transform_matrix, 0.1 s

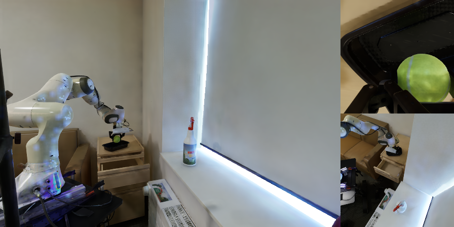R 728 285 68, 22 34 -91, -83 56 0, 65. Camera -383 -814 522, 89 44 -13, 45 -89 2
matrix: -0.511 -0.830 0.225 0.728 -0.759 0.558 0.336 0.285 -0.404 0.001 -0.915 0.068; gripper: 0.065

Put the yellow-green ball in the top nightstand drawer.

matrix: -0.568 -0.799 0.197 0.689 -0.749 0.602 0.278 0.250 -0.341 0.010 -0.940 0.092; gripper: 0.025
